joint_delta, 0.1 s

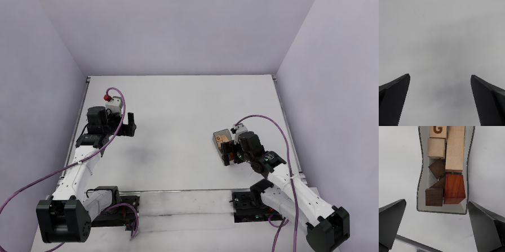R joints 28 42 27 -34 4 9, 188 -213 94, 61 25 -75, 31 -95 -6, 90. L joints -1 59 41 -18 13 4, 310 263 168, 78 -25 -57, -25 -96 8, 91. Camera -166 18 952, 51 -4 -86, -4 -100 3

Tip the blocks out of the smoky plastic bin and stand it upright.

R506500499538542486500
